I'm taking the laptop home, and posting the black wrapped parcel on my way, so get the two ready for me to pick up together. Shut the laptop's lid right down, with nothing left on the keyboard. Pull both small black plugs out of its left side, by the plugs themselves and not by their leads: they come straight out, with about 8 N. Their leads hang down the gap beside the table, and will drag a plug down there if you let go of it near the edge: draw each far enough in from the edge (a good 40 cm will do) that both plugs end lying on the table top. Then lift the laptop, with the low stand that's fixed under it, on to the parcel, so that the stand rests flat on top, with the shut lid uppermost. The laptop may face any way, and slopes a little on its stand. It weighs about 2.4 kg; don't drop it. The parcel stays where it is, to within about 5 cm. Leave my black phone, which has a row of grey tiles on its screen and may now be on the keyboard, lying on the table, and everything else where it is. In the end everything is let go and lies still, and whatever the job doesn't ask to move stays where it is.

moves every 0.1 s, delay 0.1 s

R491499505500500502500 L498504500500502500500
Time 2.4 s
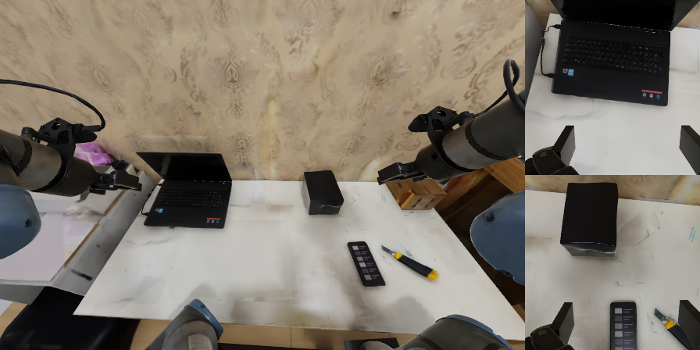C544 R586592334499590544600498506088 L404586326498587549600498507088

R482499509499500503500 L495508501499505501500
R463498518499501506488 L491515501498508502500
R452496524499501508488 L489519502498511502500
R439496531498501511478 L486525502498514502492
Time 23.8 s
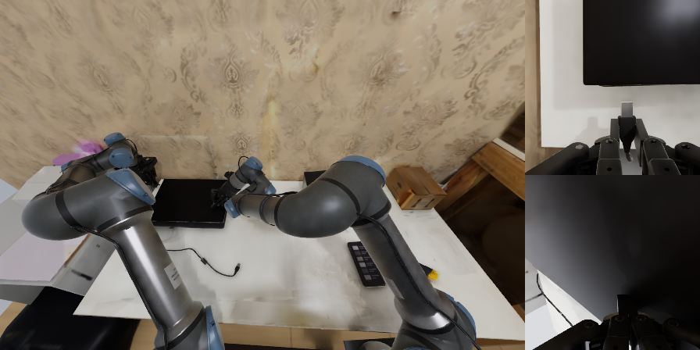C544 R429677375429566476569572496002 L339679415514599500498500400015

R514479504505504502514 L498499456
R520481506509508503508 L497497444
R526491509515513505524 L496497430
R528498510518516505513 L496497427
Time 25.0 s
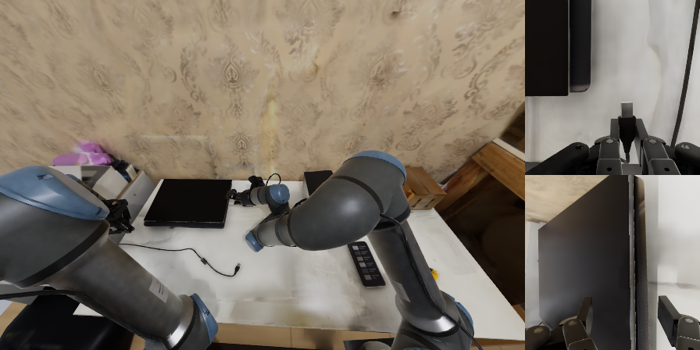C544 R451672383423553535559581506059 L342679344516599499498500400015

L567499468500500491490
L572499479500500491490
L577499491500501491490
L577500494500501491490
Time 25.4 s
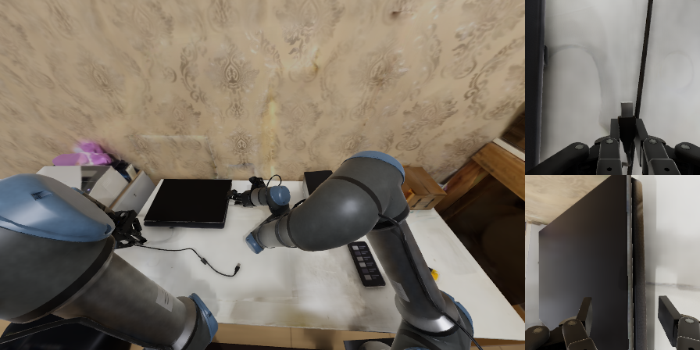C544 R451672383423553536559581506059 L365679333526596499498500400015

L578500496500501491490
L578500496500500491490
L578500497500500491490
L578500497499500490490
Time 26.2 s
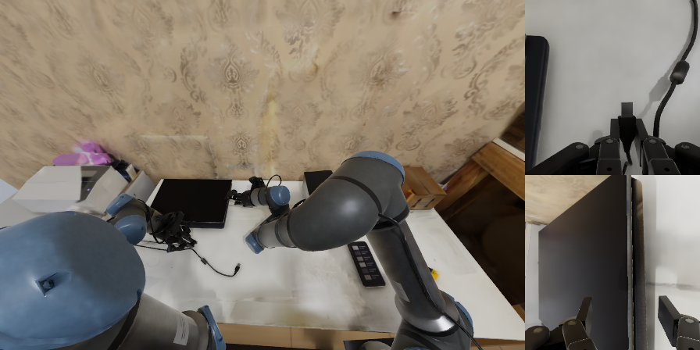C544 R451672383423553536559581506059 L422679330548588498496500400015

L577500496500500491490
L576500496500500491490
L567504497500501492490
L558509497500501494490
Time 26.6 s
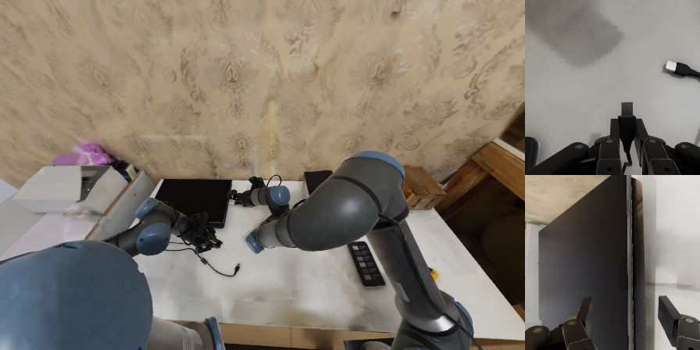C544 R451672383423553536559581506059 L449679329558581498496500400015

L542516497500500497490
L532518497
L522519498
L519517498
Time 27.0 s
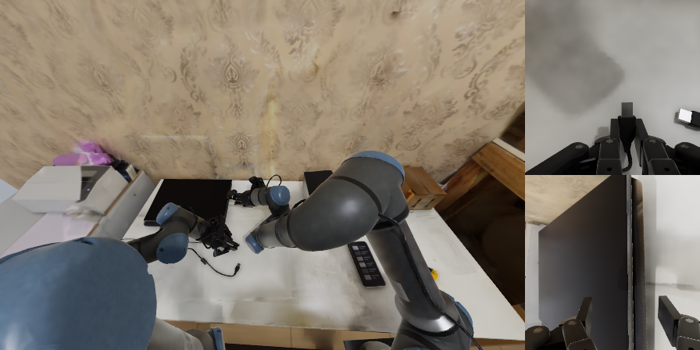C544 R451672383423553536559581506059 L464684328561579498496500400015

L511510498500500499521
L505503498500500499521
L501499499500500500521
L501500500500500500513
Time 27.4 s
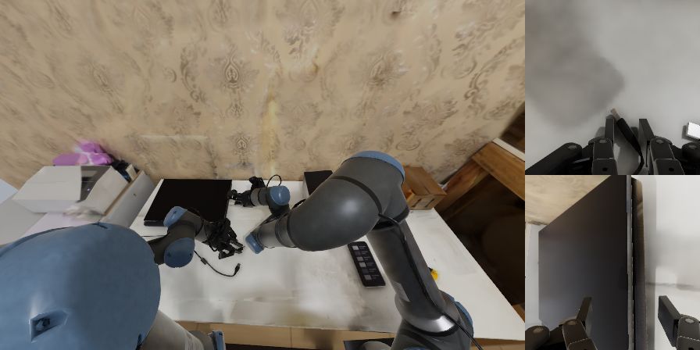C544 R451672383423553536559581506059 L468688328562579498496500400029

hold
hold
hold
hold
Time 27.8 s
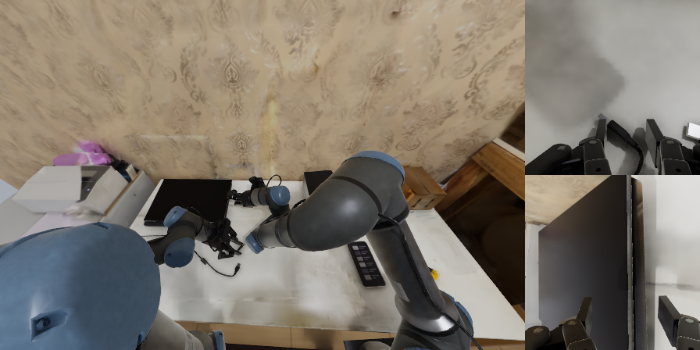C544 R451672383423553536559581506059 L468688328562579498496500400036

hold
L494491500
L487483500
L475469502
L468461502
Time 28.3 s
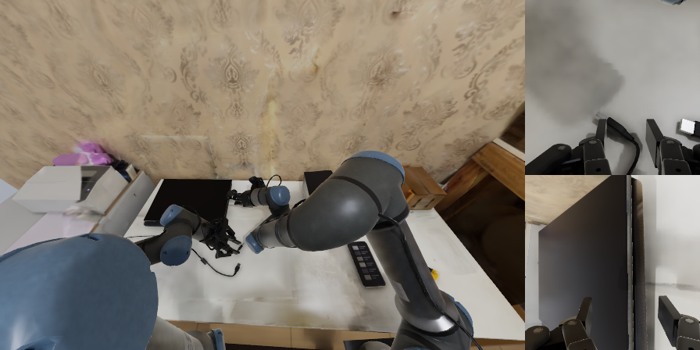C544 R451672383423553536559581506059 L465684328562579497496500400036

L460454504501501501500
L457454505503502501500
L449461512508505502505
L443468517513507503505
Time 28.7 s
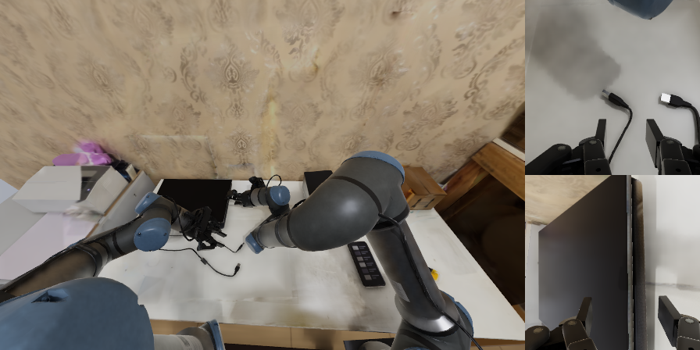C544 R451672383423553536559581506059 L451668329561579498494502400036

L435481525519511505509
L433488529523513506505
L431495532525514506509
L431495532526514506505
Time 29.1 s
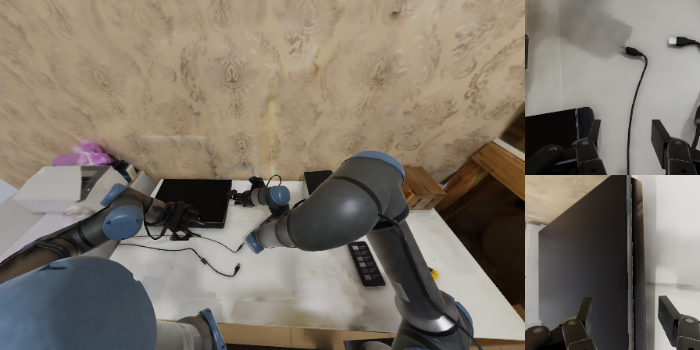C544 R451672383423553536559581506059 L428661338557582510479526406046

L430496532526515506509
L430496532526515506500
L430496532526515506508
L431495532526514506500
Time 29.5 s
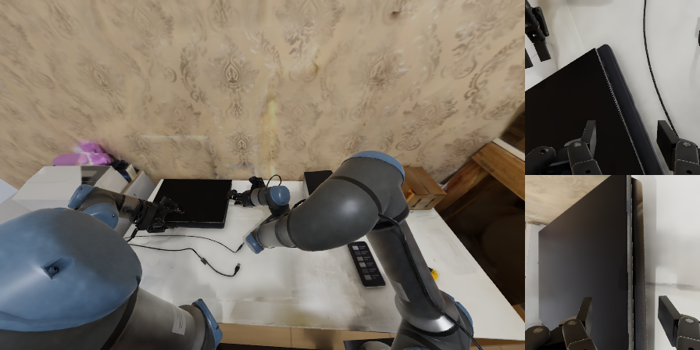C544 R451672383423553536559581506059 L403659350554580526460552424055

L431495532526515506508
L431496532526515506505
L431498533526515506509
L432499534526514506500
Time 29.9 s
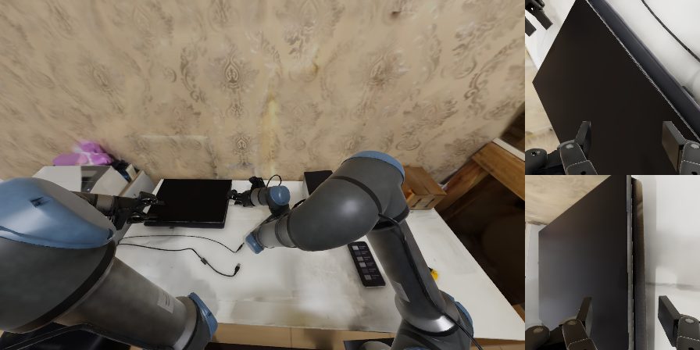C544 R451672383423553536559581506059 L377657362554573542443569454063

L437509537527515506507
L441518540527516506500
L459531539523514505500
L472537537519511504500
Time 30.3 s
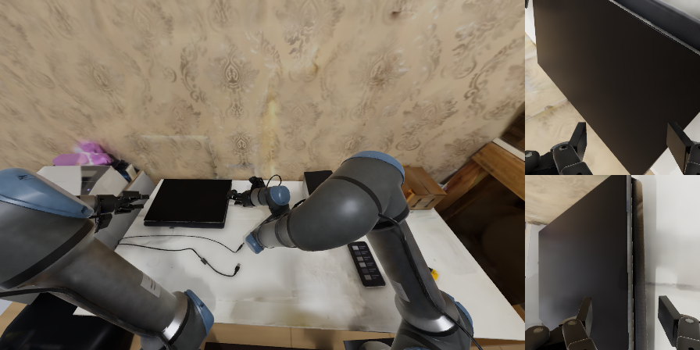C544 R451672383423553536559581506059 L355661376558561554432573491070

L487533527513507503500
L492524520509505502500
L497511509504502501500
L499506504
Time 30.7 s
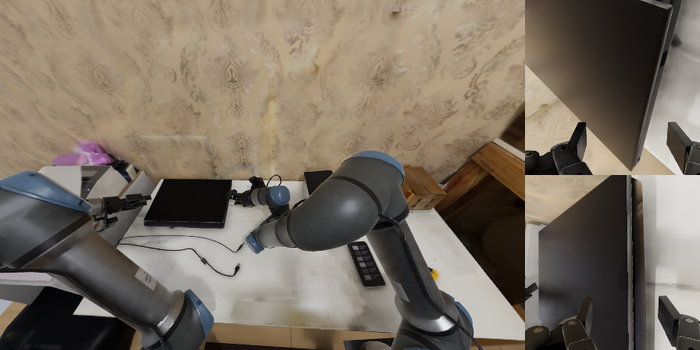C544 R451672383423553536559581506059 L349672385561554558429570509070

hold
hold
hold
R495505503 L505504505
R490510506 L510507510
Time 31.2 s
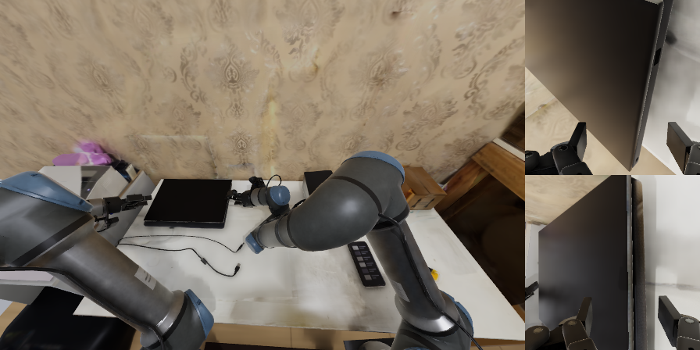C544 R451672383423553536559581506059 L349672386561554558429570510070

R486514509 L514510514
R486515509 L514511515
R487513508499499500500 L512511513
R488512506 L511510510
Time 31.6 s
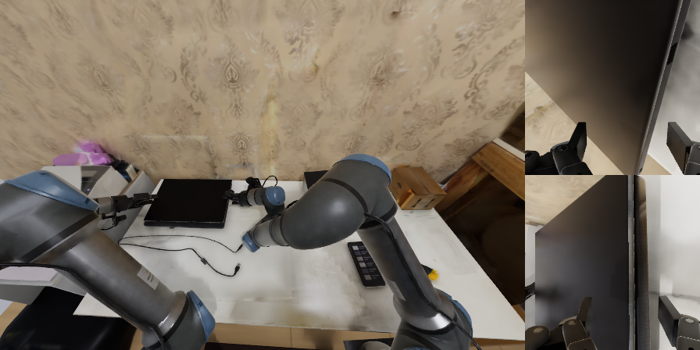C544 R446676386423553536558581506059 L354676390561554558429570510070

R490510504 L509508508
R491510505 L509508508
R490509504 L508508508
R490509505 L508508507
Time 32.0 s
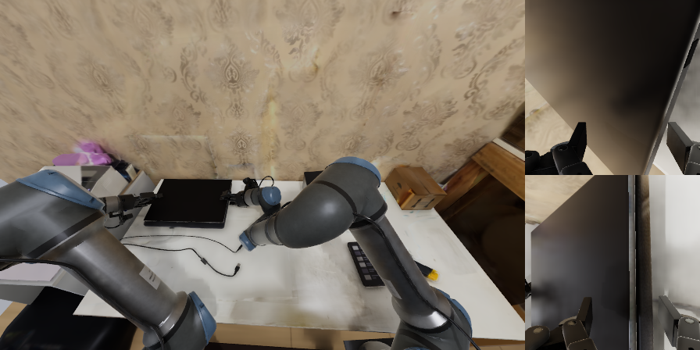C544 R442679388423553535558581506059 L357678394561554558429570510070

R494506503500500499492 L506505504500500499492
R498504501500500499492 L504502502500500499492
R500501499500500499485 L502500500500500500486
R499500500500500500492 L501500500500500500493
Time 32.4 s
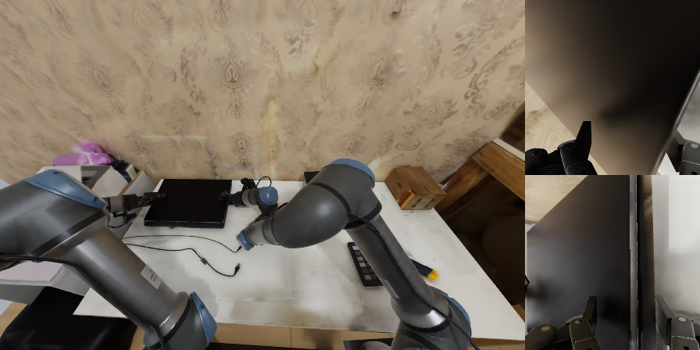C544 R440681389423554535559581506051 L359680395562553558430571510062

R499499500500500500485 L501500500500500500485
R499499500500500501491 L502499500500500500491
R498499500500500501471 L500499501500500500470
R500499499500500501471 L501499501500500500473
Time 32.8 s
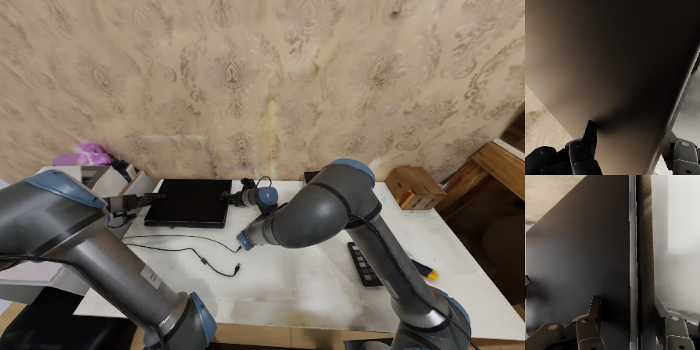C544 R441681389423554535559580506044 L359680395561554558429570510053

R499499500500500500471 L501499501500501500473
L502499500500501500473
hold
hold
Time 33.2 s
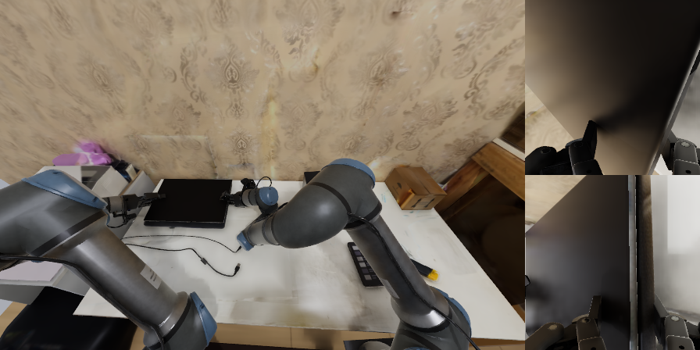C544 R441681389423554535559580506043 L359680395561554558430570510053

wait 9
R500490499 L502490501
R501481499 L503481501
R514466499 L516466501
R526459500 L528459501
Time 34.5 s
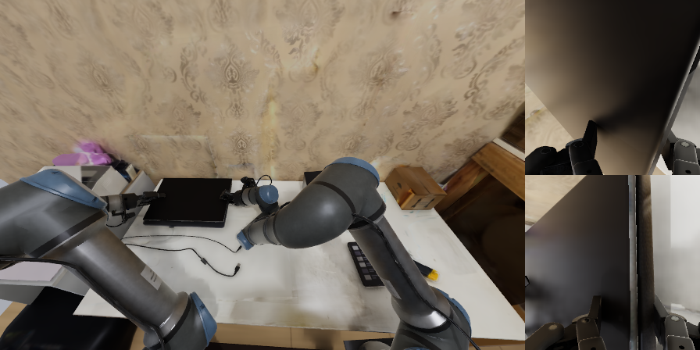C544 R441678389424554535559580506044 L359677395562554558430570509053

R538453499 L540452501
R541452500 L542451501
R544451499 L546451501
R545452500 L547452501
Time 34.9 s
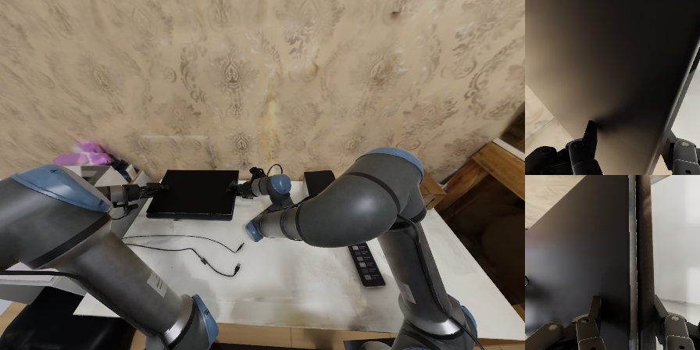C544 R455662389424554535559580506044 L373661395562554557430570509053

R549456499 L551456500
R552460499 L554459500
R557467499 L559467500
R560472500 L561471500501499500490
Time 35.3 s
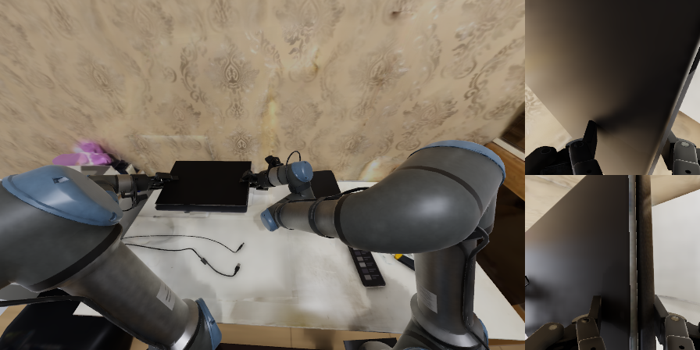C544 R473647389424554535559580506044 L391646395562554557430570509053

R564479500 L565479500
R565483499 L567482500
R567489499 L568489500
R567492499501499501490 L569492499
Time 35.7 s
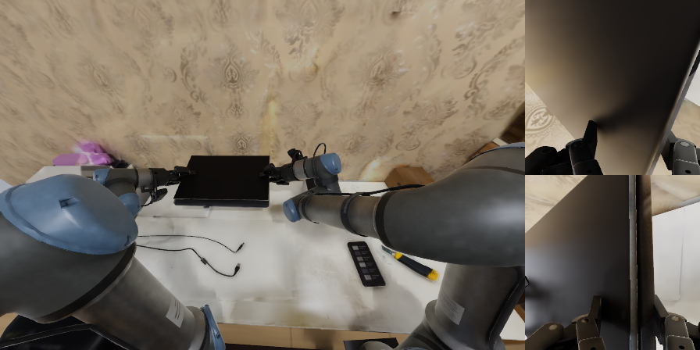C544 R497641389424554535559580506044 L415639395561554558430570509053

R568496499 L569496499
R568496499 L570496499
R568497499 L570497499
R568497499 L570497499
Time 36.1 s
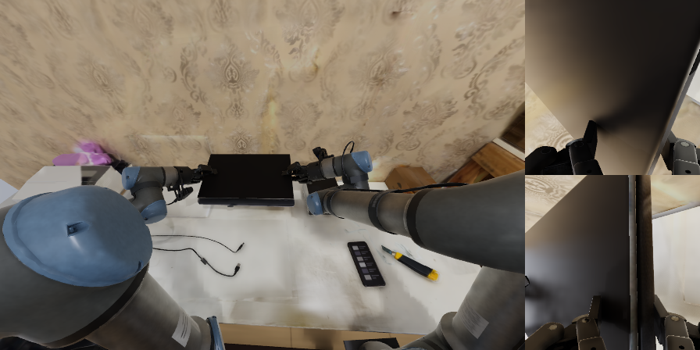C544 R522640389423554535559581506043 L440638394561554558429570509053

R569498499 L570498499
R569498499500499500490 L571499499
R569498500 L571499499
R568497500 L570498499
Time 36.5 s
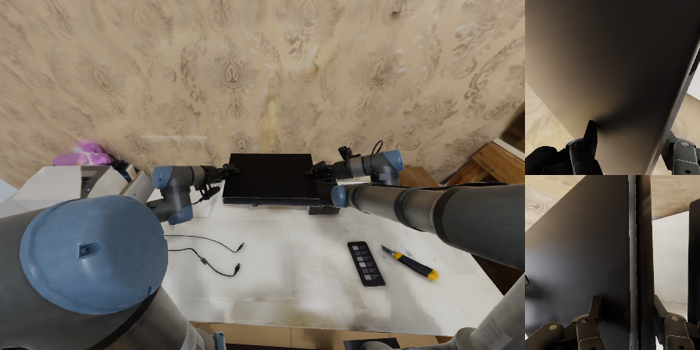C544 R547640388423554534559581506043 L465638394561554558429570509053

R568497500 L570497499
R568497500 L570497499
R569497500 L571498499501499500490
R568498500 L571498499
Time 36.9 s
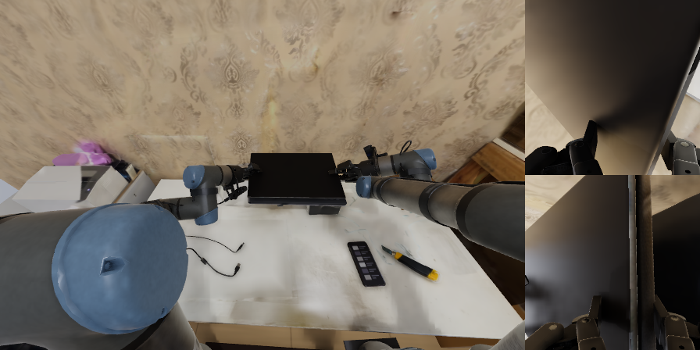C544 R573640388423554534559580506043 L490638394561554558429570508053

R568498500 L570498500
R566498500 L569498500
R558504501 L560504500
R549511501501499501490 L551511499
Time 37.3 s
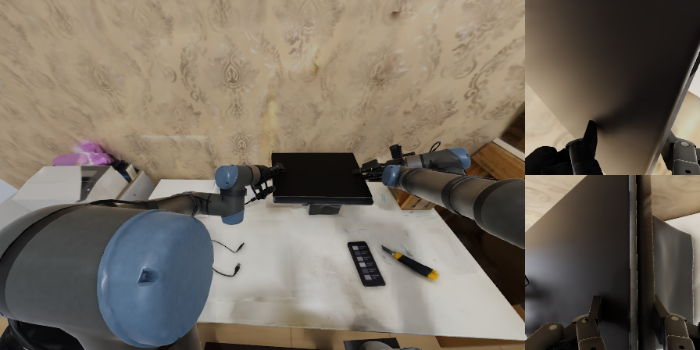C544 R598640388423554534559580506043 L515639393560554559429570508053

R527517501 L529517500
R511519501 L514519500
R499512501 L502512501
R498505500 L501505500
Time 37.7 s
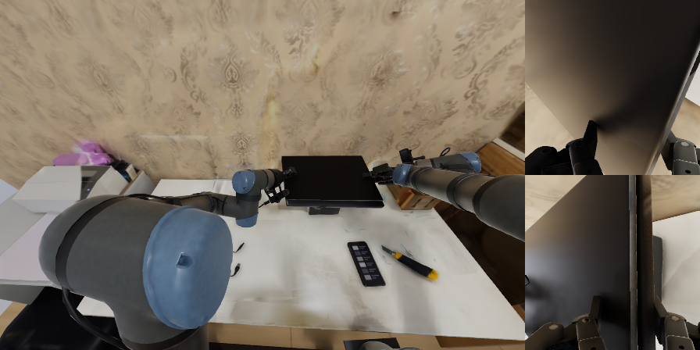C544 R608647388423554533559580507043 L525645394560554559429570508053

R498498500
R498498500 L501498500
R499498500 L501498500
R499498500 L501498500
R499498500 L501498500
R498498501 L501498500
R498498501 L501498500
R499498501 L501498500
R499498500 L501498500
R499498500 L501498500
R498498500 L501498500
R498503501 L501503500
R498508501 L501508500
R499511501 L501511500
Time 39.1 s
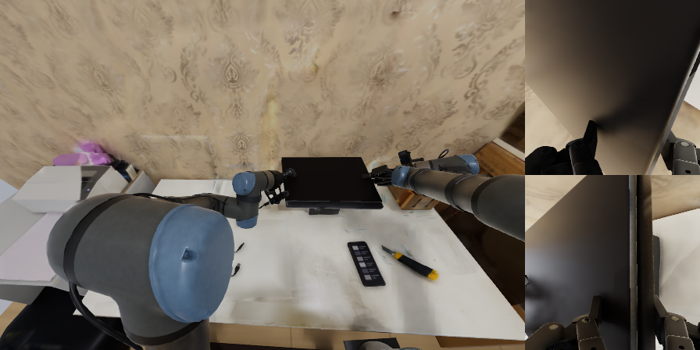C544 R608648388423554533559580507043 L525647394560554559429570508053

R499510500 L501510500
R498507500 L501507500
R498505500 L501505499
R498503500 L501503500
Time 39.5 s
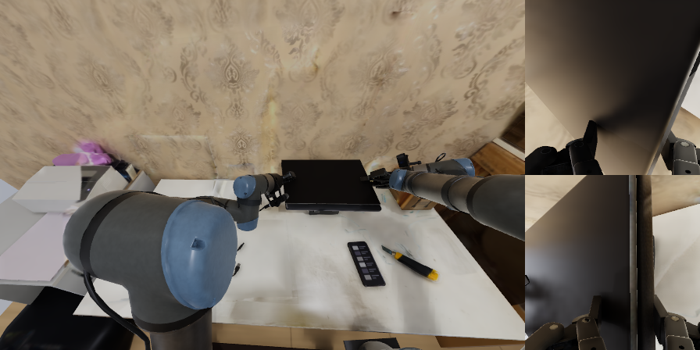C544 R608652388423554533559580507043 L525650394560554559429570508053

R498503501 L501503500
R499501501500500501514 L501501500500500500514
hold
R498499500500500501509 L501499500500500500509
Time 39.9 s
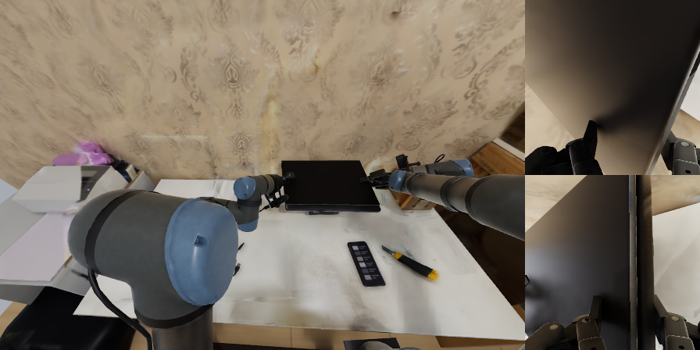C544 R607653388422553534559581507045 L525652393560554559429570508055

R499500500500500500505 L501498500
R499500500500500500504 L500498500501500500504
R500500500500500500509 L500498500501500500509
R500500500500500500509 L500499500500500500509
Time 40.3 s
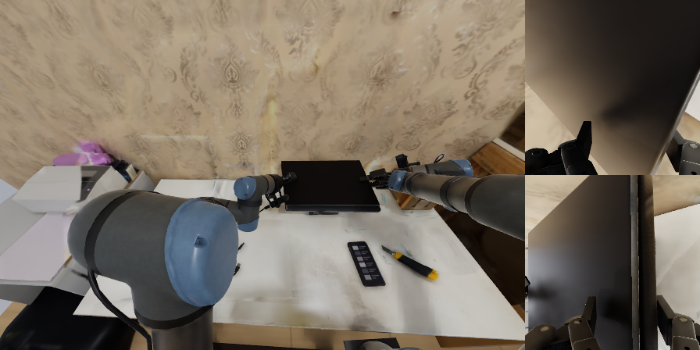C544 R607653389422553534558581507056 L526651393560553559429570508066

hold
hold
hold
hold
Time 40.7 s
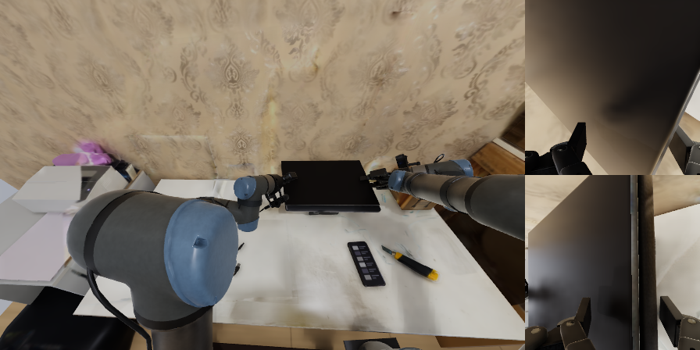C544 R607653389422553534558581507061 L526651393560554559429570508071

hold
R509494496 L493494494
R517489492 L487488488
R527480487500500500505 L479481478500500500505
R530477484500500500505 L477479474500500500505
R528473475501500500505 L481476465500500500505
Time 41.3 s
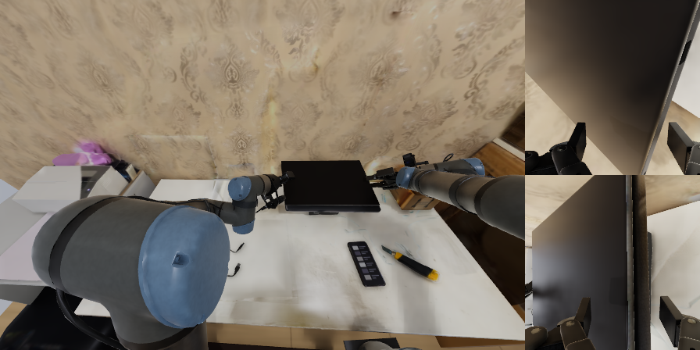C544 R613649385422553533558581507064 L521646388560553559429570508073

R523473467 L487475461
R515477469 L493480465
R511483475 L496485473
R506493487 L498494487
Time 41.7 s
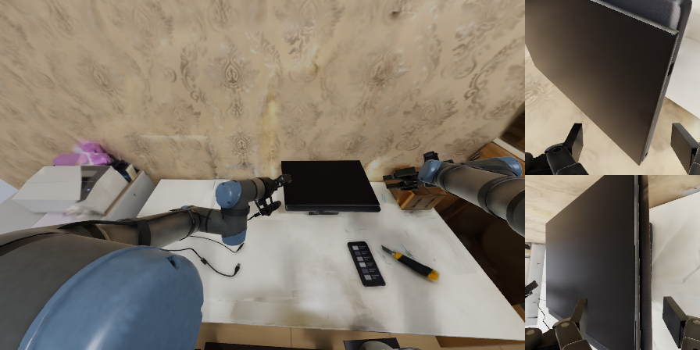C544 R621640375422553533558581507066 L516638376560553560429570508076

R503497494 L499498494
hold
L500502499
hold
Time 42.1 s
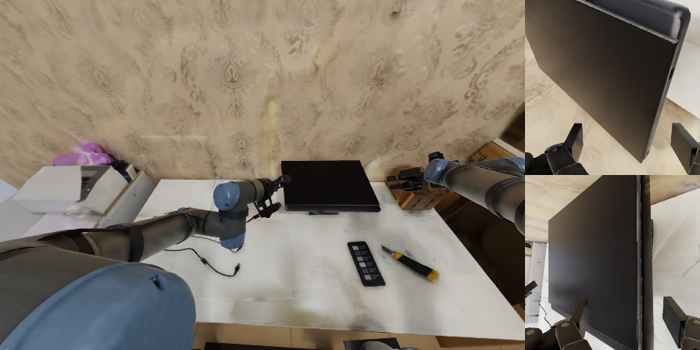C544 R622638373422553534558581507066 L516636373560553560429570509076

hold
hold
hold
hold
